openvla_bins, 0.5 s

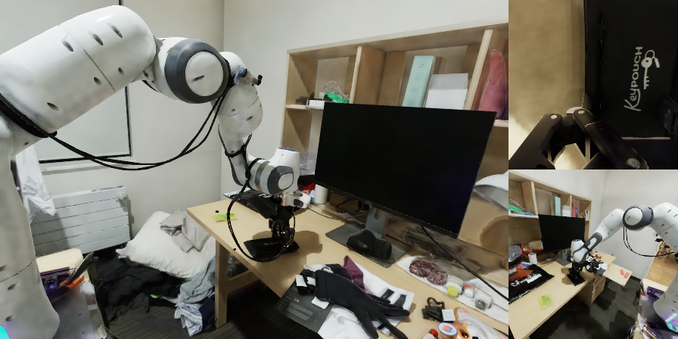R 86 268 888, -6 96 26, -37 -27 89, 65. Camera 504, 6 -96 -27

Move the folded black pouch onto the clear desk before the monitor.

128 128 128 128 128 128 71
